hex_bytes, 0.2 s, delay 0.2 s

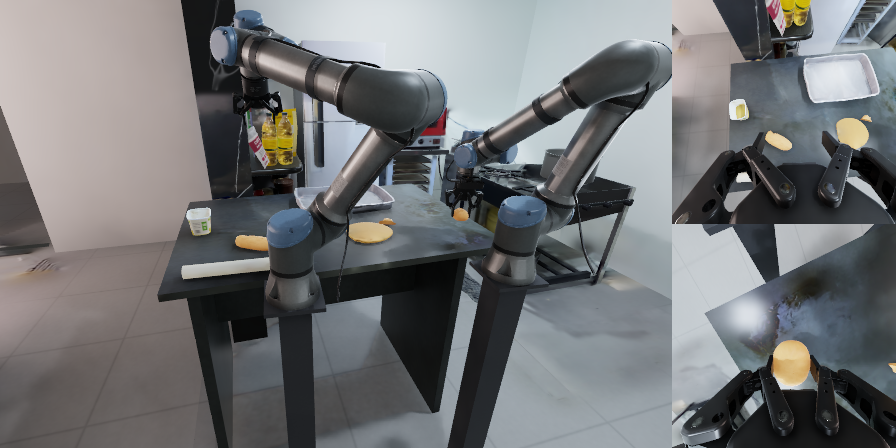R 486 494 1218, 1 100 0, -99 0 13, 56. L -248 145 1141, -7 89 46, 98 -1 18, 88. Camera 573, 0 40 92, 100 0 0

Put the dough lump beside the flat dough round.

87DA0E7F4800800800ADE800800800800800800000
